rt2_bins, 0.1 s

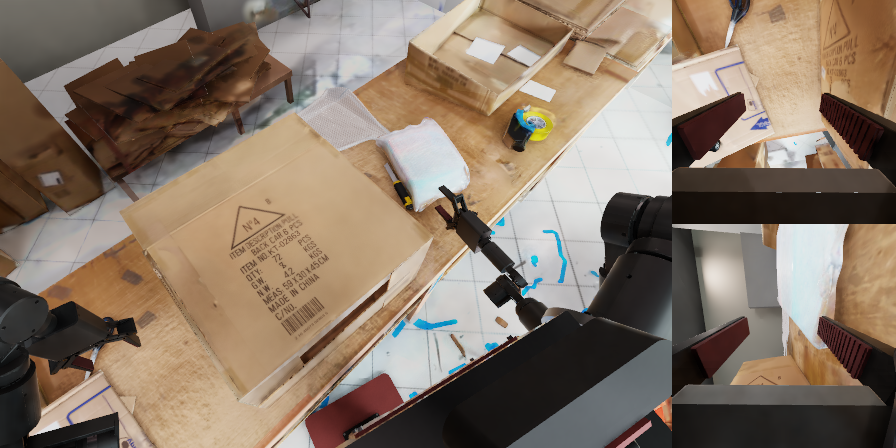R 486 -486 115, 98 -2 -19, -19 1 -98, 84. L 371 478 319, -1 1 -100, 5 -100 -1, 86. Camera 28 137 1110, 45 -23 -86, -46 -89 0

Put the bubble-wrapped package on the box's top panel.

0 127 130 125 128 132 127 0 128 128 128 128 128 128 0
